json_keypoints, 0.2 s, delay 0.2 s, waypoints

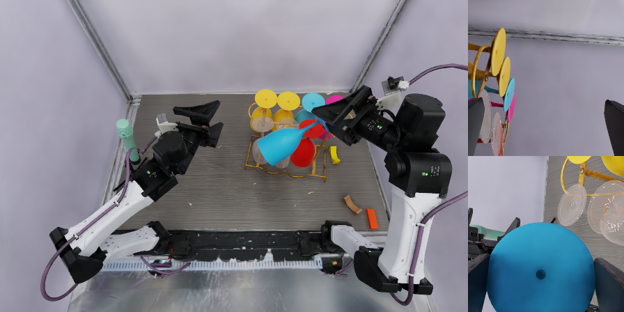R 217 -202 482, 82 51 -28, 7 -57 -82, 75. L 284 75 417, 94 -34 -3, 5 4 100, 87. Camera -162 11 973, 49 2 -87, -1 -100 -3
{"right": {"points": [119.0, -262.3, 515.6, 213.5, -174.5, 520.9, 220.1, -228.5, 442.8]}, "left": {"points": [171.1, 115.8, 420.8, 286.7, 77.6, 470.1, 281.3, 73.3, 363.3]}}

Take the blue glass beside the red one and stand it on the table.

{"right": {"points": [182.6, -221.8, 500.4, 291.0, -161.3, 525.9, 291.9, -184.7, 448.0]}, "left": {"points": [170.9, 117.5, 433.5, 286.2, 85.0, 487.4, 283.1, 73.7, 381.0]}}
